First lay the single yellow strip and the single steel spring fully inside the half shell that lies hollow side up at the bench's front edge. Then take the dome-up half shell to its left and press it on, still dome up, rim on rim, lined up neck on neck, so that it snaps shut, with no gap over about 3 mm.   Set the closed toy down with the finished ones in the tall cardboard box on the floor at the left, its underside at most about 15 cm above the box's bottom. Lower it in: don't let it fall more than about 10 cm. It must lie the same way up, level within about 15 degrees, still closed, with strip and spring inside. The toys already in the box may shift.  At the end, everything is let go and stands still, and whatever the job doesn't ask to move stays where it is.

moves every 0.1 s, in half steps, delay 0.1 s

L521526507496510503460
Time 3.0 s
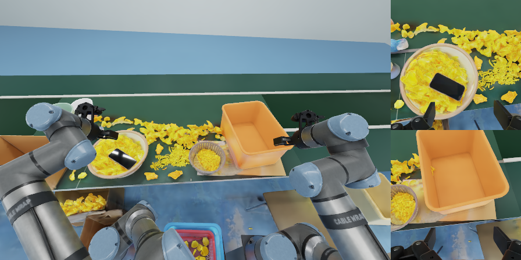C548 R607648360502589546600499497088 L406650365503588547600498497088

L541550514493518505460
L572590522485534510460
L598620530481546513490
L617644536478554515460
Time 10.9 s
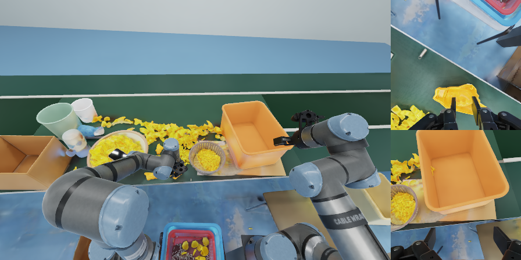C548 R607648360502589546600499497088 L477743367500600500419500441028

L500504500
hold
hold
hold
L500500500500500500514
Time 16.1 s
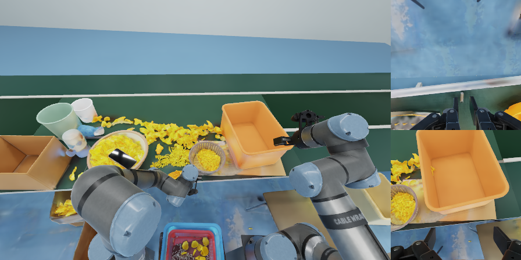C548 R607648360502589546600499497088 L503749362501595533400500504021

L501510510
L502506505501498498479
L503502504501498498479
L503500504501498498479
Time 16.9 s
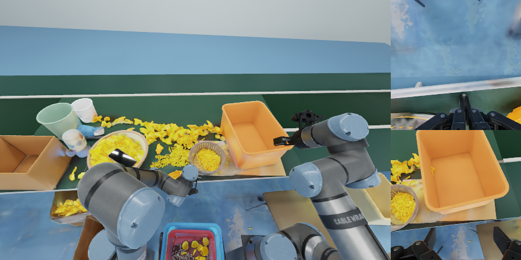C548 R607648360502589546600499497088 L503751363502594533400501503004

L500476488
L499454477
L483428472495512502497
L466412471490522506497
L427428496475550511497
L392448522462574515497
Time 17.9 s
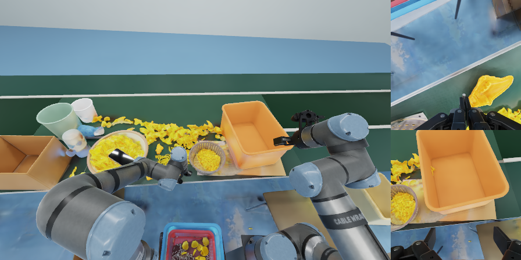C548 R607648360502589546600499497088 L487740366502599513409496541004

L438528525478542506497
L465534513487524502497
L481528505493512501497
L490518501497506501497
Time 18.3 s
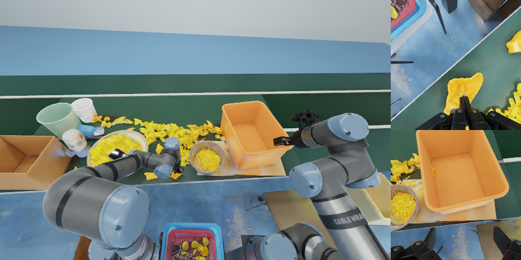C548 R607648360502589546600499497088 L478742369500600501420499560004

L495510502
L498506499
L498504499
L498504499
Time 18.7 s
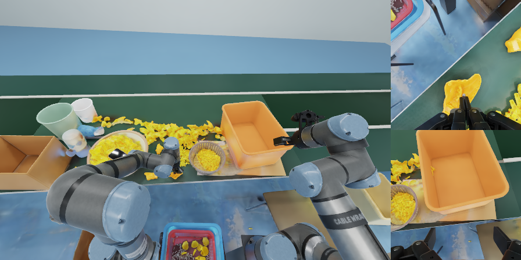C548 R607648360502589546600499497088 L477744370500600501421500561004

hold
hold
hold
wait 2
L500498500500500500514
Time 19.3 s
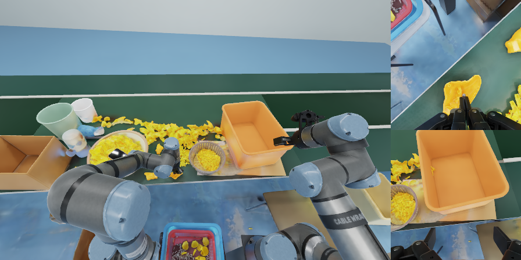C548 R607648360502589546600499497088 L477744370500600500421499561004

L500498500500500500507
L500498500500500500507
L500498500500500500507
L492478498500492500540
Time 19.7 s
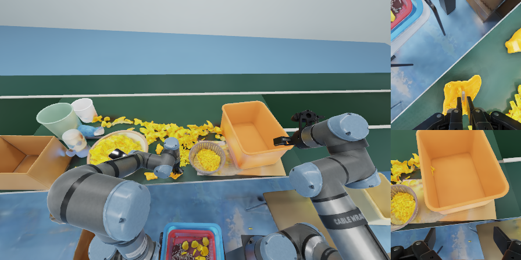C548 R607648360502589546600499497088 L477744370500600500421499561013

L485458498500486500540
L455460495500456500540
L425468495500428500540
L399482492501404498540
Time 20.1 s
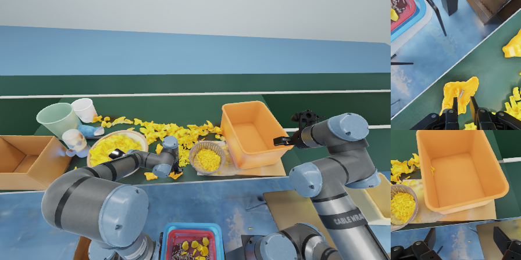C548 R607648360502589546600499497088 L475741369499600500417499555031

L383496487500390500535
L375502485501382498522
L373504486501378498522
L371504485501376498514
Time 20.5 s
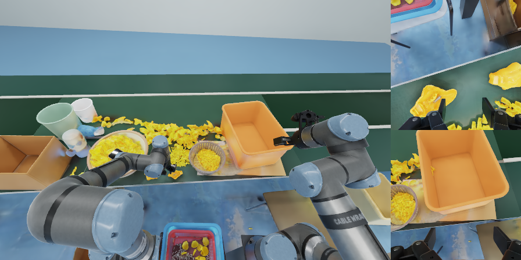C548 R607648360502589546600499497088 L462739368500600500401500515064

L371504485500376500500
L382504486500386500500
L392504488500396500500
L423504491500426500500
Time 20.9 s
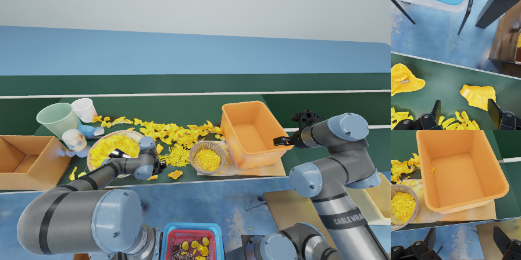C548 R607648360502589546600499497088 L446740366500600500406500465073

L448502494500452500500
L471502498500474500500
L487500499500486500500
L493500501502494501500
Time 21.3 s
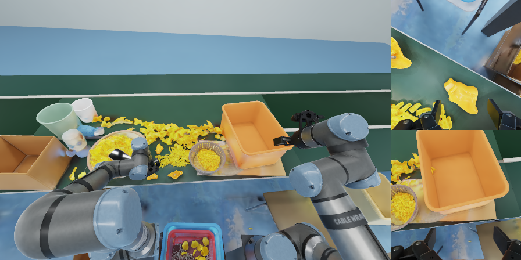C548 R607648360502589546600499497088 L439740365500600500418500443073

hold
hold
hold
hold
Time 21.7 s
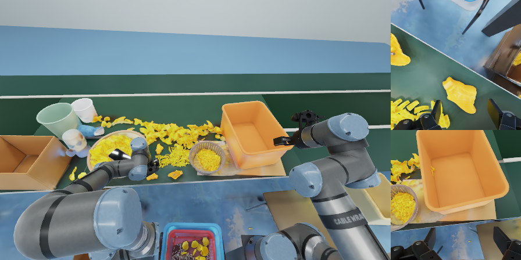C548 R607648360502589546600499497088 L438740366500600500419500442073

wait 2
L502520501
L498538503
L498550503
L497556505
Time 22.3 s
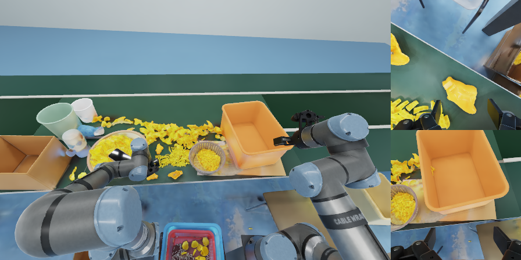C548 R607648360502589546600499497088 L438742366499600501419500442073

L497552505
L494548506
L494542506
L494540506
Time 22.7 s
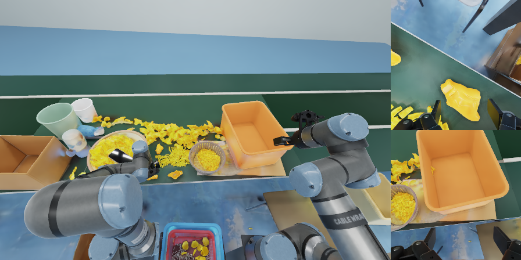C548 R607648360502589546600499497088 L438748367499600501419500442073

L495530504498500499460
L498522503498500499460
L499512502498500499460
L500508500
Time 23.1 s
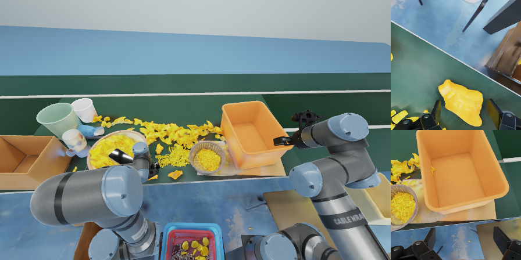C548 R607648360502589546600499497088 L437752367499600500419500442067

L500504500500500500460
L500502500500500500460
L501498498500500500460
L503480495500500500460
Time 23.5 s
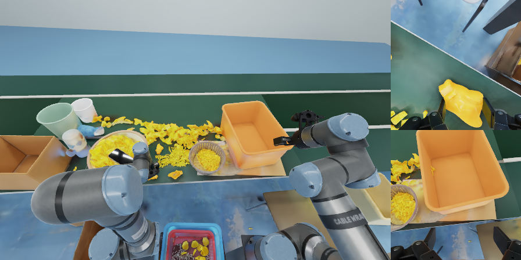C548 R607648360502589546600499497088 L437752367499600500419500442059

L506462490
L512436486500498500490
L518414485500496500490
L551414494500476500490
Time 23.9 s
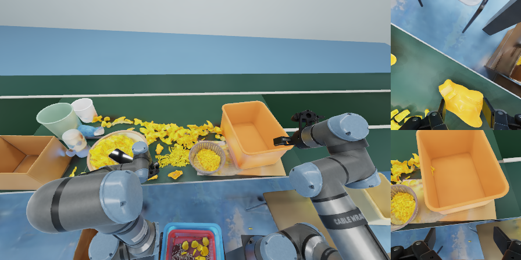C548 R607648360502589546600499497088 L438748366499600500419500442059

L585420504500456500490
L598438509500446500490
L602454514500442500490
L576470511500456500490
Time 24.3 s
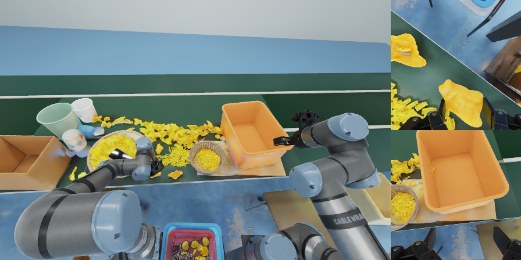C548 R607648360502589546600499497088 L446739366499600500428500431059

L551482508500470500490
L529492505500484500490
L515496502500492500490
L508498502
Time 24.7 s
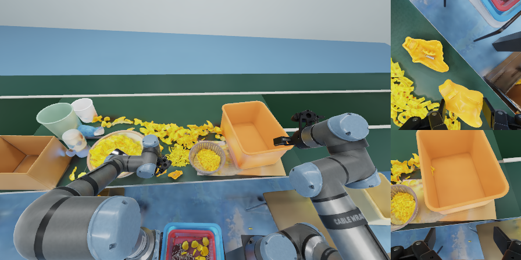C548 R607648360502589546600499497088 L453736367499600500439500421059

L504500500
hold
hold
hold
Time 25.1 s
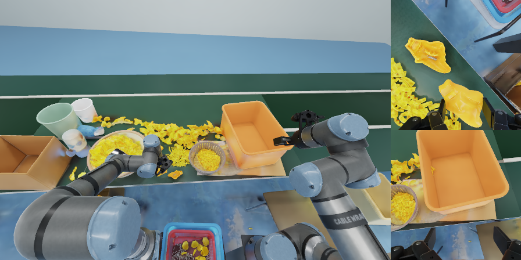C548 R607648360502589546600499497088 L454736367499600500440500420059

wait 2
L527504501500492500490
L555508501500482500490
L595516503500470500490
L626520504500460500490
L632522503500458500490
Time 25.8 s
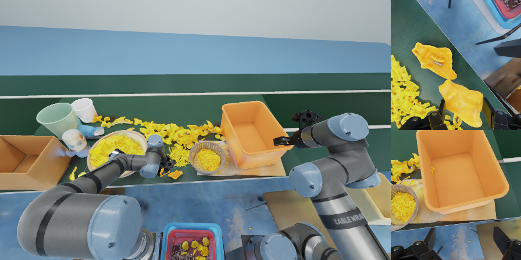C548 R607648360502589546600499497088 L459737367499600500445500416059

L627522502500460500490
L596528501500470500490
L566532500500478500490
L538530501500488500490
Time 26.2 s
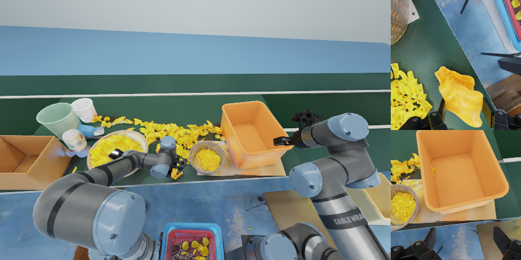C548 R607648360502589546600499497088 L474740367499600500459499409059

L520528502500494500490
L511522501
L506518501
L503516499
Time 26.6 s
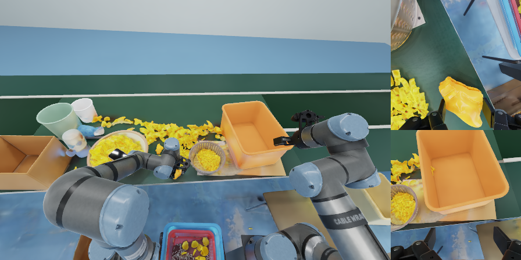C548 R607648360502589546600499497088 L477743368499600500463499407059

L501514498
L501512498
L499508497
L501506498
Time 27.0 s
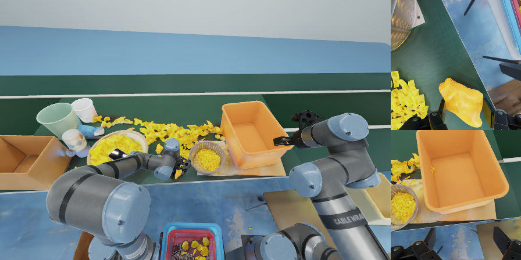C548 R607648360502589546600499497088 L478745368499600500463499407059

hold
L500494500
L500484500
L500470500
L500456500
L483440502
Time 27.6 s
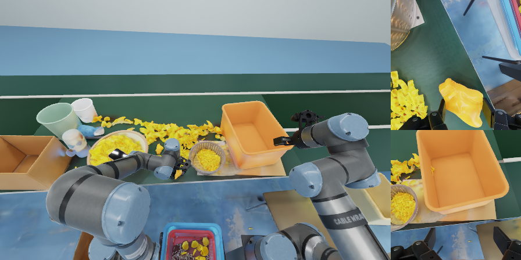C548 R607648360502589546600499497088 L478744368499600499463499407059

L465428501
L427430503
L395434503
L391448503
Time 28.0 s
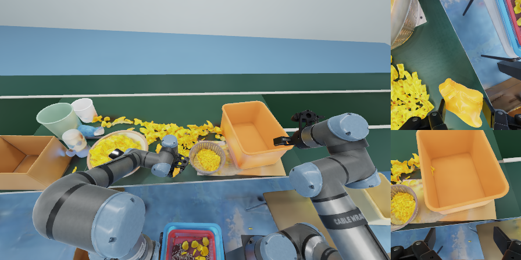C548 R607648360502589546600499497088 L474736368499600499463499407059

L393460499
L423474498
L450484499
L473492499
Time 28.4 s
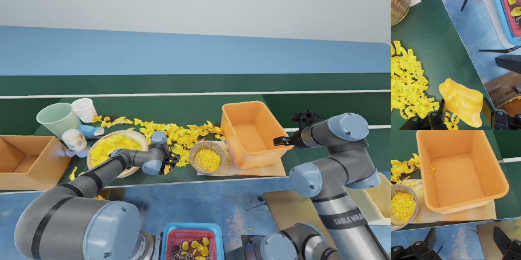C548 R607648360502589546600499497088 L462731368499600500463499407059

L487496499
L492498498
L497498498
hold
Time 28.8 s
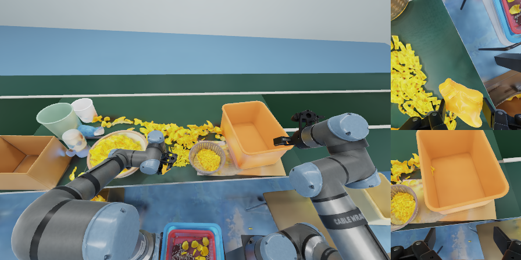C548 R607648360502589546600499497088 L459730368499600500463499407059

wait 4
L475494484500496500490
L449488464500492500490
L409476437500488500490
L380468416500484500490
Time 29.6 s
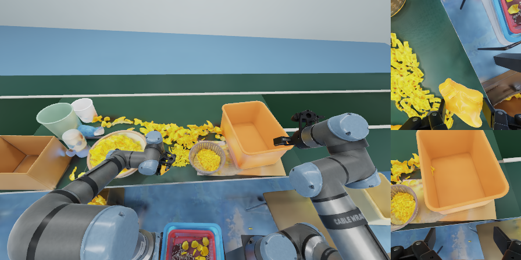C548 R607648360502589546600499497088 L456730366499600500464499407059

L355462398500482500490
L342458389500480500490
L334460384500480500490
L330462382500480500490
